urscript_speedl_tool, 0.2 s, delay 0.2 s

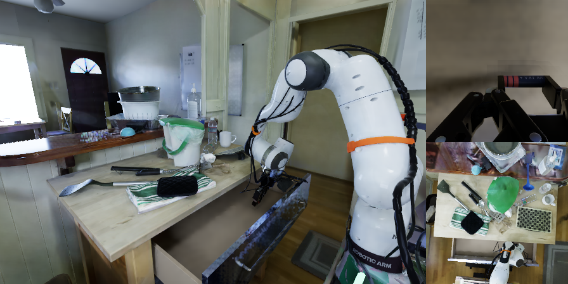R 219 553 915, -33 94 8, -58 -13 -80, 50. Camera 403, 0 26 97, 100 0 0

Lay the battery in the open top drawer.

speedl(in_tool([0.002, -0.002, 0.001, 0.00, 0.00, 0.00]), a=5)
rq_move(209)
